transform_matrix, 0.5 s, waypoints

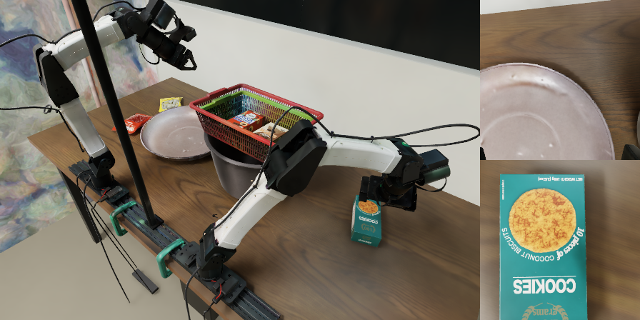R 421 -519 142, 48 13 -87, 33 -94 5, 88. L 370 182 362, 72 -9 -69, -12 -99 0, 59. Camera -283 -571 759, 60 48 -64, 63 -77 1
right matrix: 0.810 0.334 0.482 0.421 0.314 -0.941 0.126 -0.519 0.496 0.049 -0.867 0.142; gripper: 0.088
left matrix: 0.681 -0.122 0.722 0.370 -0.087 -0.993 -0.085 0.182 0.727 -0.005 -0.686 0.362; gripper: 0.059

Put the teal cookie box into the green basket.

right matrix: 0.824 0.336 0.457 0.432 0.294 -0.942 0.164 -0.503 0.485 -0.001 -0.874 0.080; gripper: 0.089
left matrix: 0.682 -0.122 0.721 0.369 -0.087 -0.993 -0.085 0.182 0.726 -0.005 -0.688 0.362; gripper: 0.060
